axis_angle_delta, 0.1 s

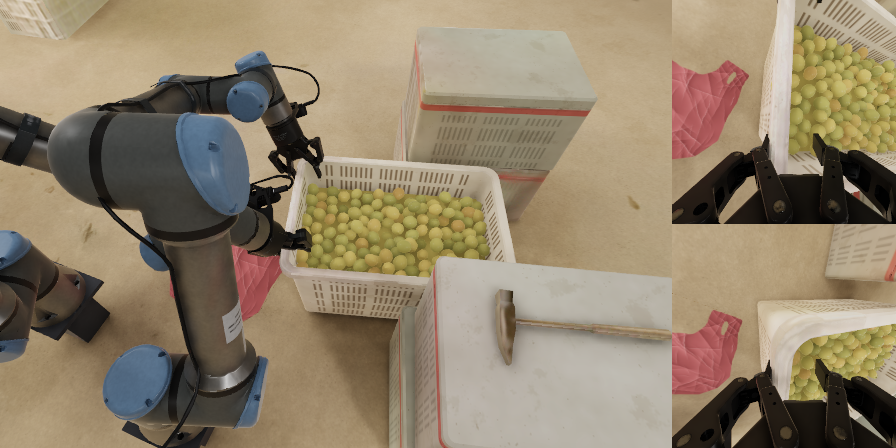R 584 -130 282, -4 -47 -88, 51 -77 39, 57. L 388 -240 285, 46 -14 -88, 51 -76 39, 57. Camera 42 -585 1073, 48 32 -82, 56 -83 0

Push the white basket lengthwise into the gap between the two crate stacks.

right position: 0.4 -0.8 0.5; rotation: -0.90 -0.42 0.08 0.7; gripper: 5.6
left position: 0.3 -0.4 0.7; rotation: -0.78 -0.61 -0.11 0.9; gripper: 5.6
